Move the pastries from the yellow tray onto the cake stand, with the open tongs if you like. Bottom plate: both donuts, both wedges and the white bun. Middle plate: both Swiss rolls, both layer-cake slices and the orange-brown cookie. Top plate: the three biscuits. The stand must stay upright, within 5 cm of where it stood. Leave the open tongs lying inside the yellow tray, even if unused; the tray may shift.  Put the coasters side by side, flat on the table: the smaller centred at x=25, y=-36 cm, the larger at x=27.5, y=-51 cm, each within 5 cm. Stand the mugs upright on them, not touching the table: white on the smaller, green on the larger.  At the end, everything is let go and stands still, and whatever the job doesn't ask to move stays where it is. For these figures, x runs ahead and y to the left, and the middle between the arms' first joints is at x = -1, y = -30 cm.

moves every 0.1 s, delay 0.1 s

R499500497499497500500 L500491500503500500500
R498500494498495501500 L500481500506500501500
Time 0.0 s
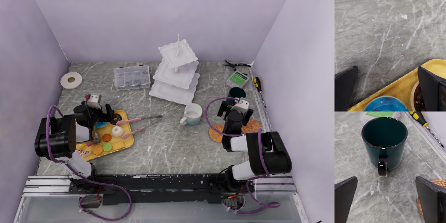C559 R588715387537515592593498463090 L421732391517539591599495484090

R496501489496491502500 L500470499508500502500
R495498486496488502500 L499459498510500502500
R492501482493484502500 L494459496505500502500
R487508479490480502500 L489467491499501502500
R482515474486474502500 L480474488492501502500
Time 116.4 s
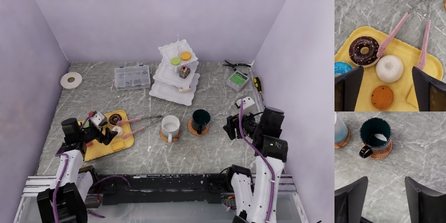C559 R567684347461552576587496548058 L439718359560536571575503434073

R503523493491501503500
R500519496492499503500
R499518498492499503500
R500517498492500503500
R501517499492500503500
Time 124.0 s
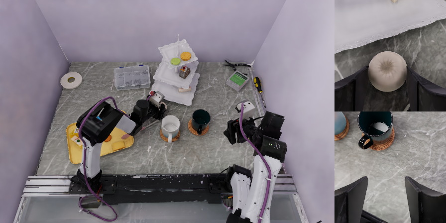C559 R568690344461557572588501547058 L496732399556532577580504440054

L504473513509496492490
L503477510508497493490
L502483507506498495490
L501488504505499496490
L501493502503500498490
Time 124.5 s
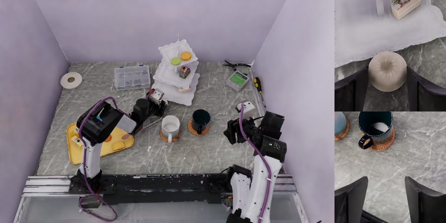C559 R568690344461557572588501547058 L497726402554523581583503444054

L501498501
L500502499
L500504499
L500504499
L500504499
L500503499
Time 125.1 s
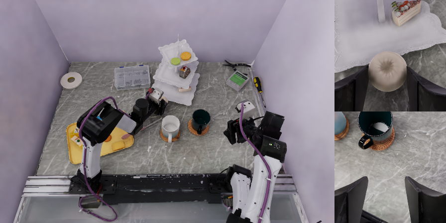C559 R568690344461557572588501547058 L498724403554520582583503444054

L500502499
L500502499
hold
L499502499
hold
L499502500
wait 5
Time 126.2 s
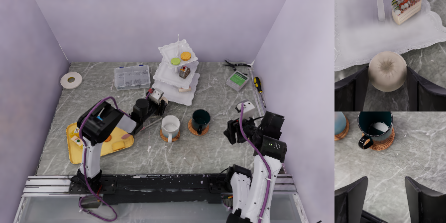C559 R568690344461557572588501547058 L497725403554521582583503444054

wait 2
L505499507
L511499514
L516499521
L517500523
L515502522498500501490
L515503522
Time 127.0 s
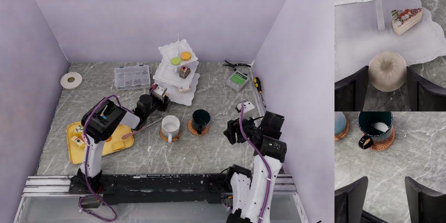C559 R568690344461557572588501547058 L502724410554519582583503444054

L514506520
L513510517
L510515513
L508517510
L507513509
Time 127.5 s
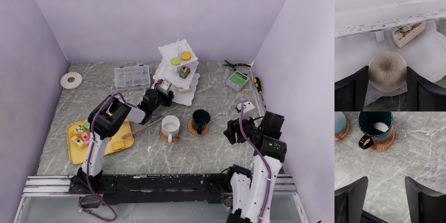C559 R568690344461557572588501547058 L507726417554521582583503444053

L506508509
L504503506
L503502504
L501501501
hold
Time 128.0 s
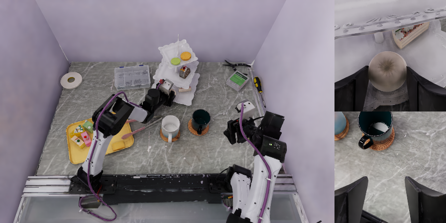C559 R568690344461557572588501547058 L509729419554522581583503444053

hold
hold
L501499501501500499514
L501498501501500500514
L498493496501500500512
L494487491
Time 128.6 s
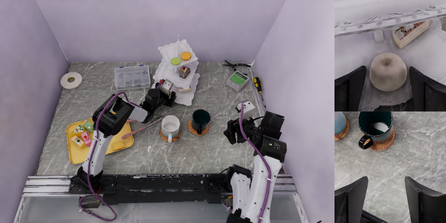C559 R568690344461557572588501547058 L509729420554522581583503444066

L489485485
L485482479
L483480475502500499500
L482481475503500498500
L482484474502502498500
